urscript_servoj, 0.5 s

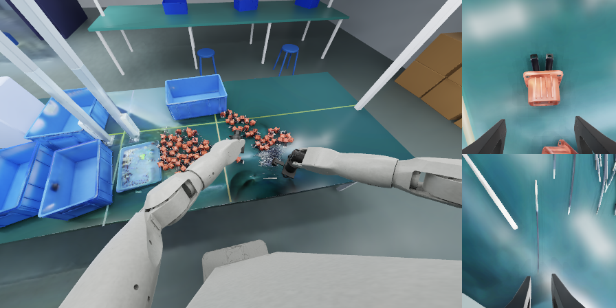R joints -49 -60 91 88 -43 -52 19, 471 -365 41, 0 -1 -100, 77 -64 1, 17. L joints 48 4 -72 -48 80 39 -33, 701 -109 65, 41 -13 -90, -30 -95 0, 57. Torso joints -182. Base. Head -12 57. Camera 170 45 852, 53 -12 -84, -20 -98 2
servoj([-0.8569, -1.0559, 1.5830, 1.5387, -0.7431, -0.9014, 0.3383]) # right
rq_move(206) # right
servoj([0.8303, 0.0718, -1.2590, -0.8425, 1.3977, 0.6844, -0.5776]) # left
rq_move(94) # left
set_torso([-0.182])
set_base([0.000, 0.000, 0.0000])
set_head([-0.2049, 1.0015])

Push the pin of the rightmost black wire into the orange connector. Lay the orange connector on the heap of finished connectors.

servoj([-0.8477, -1.0403, 1.5884, 1.5052, -0.7384, -0.8750, 0.3397]) # right
rq_move(203) # right
servoj([0.8665, 0.0405, -1.3280, -0.7493, 1.4217, 0.6499, -0.5085]) # left
rq_move(91) # left
